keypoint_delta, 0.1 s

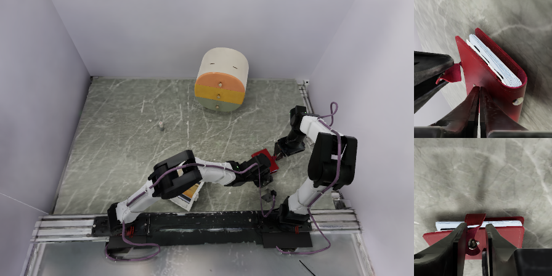R 348 903 457, 3 100 0, 35 -2 -94, 20. L 291 908 414, 74 60 29, -56 80 -21, 0. Camera 938, 4 86 51, 100 -4 0

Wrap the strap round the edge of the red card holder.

R488498489481499493478501502 L501501499496505498501498500
